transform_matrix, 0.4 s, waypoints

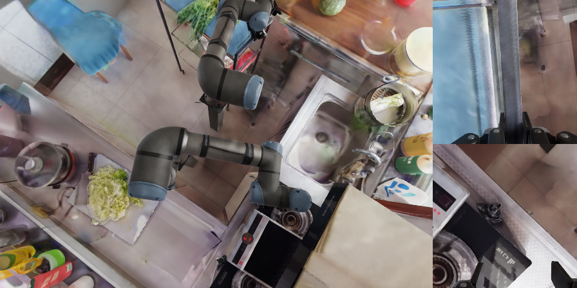R 551 -113 912, 0 0 -100, -70 71 0, 72. L 26 557 877, -1 0 -100, 98 -20 0, 19. Camera 281 -199 1888, -9 13 -99, 83 56 0
right matrix: -0.711 -0.703 0.001 0.551 -0.703 0.711 -0.001 -0.113 0.000 -0.002 -1.000 0.912; gripper: 0.072
left matrix: 0.197 0.980 -0.006 0.026 0.980 -0.197 -0.003 0.557 -0.004 -0.005 -1.000 0.877; gripper: 0.019

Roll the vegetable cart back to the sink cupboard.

right matrix: -0.711 -0.703 0.001 0.551 -0.703 0.711 -0.001 -0.113 0.000 -0.001 -1.000 0.912
left matrix: 0.199 0.980 -0.003 0.063 0.980 -0.199 -0.004 0.558 -0.004 -0.002 -1.000 0.877
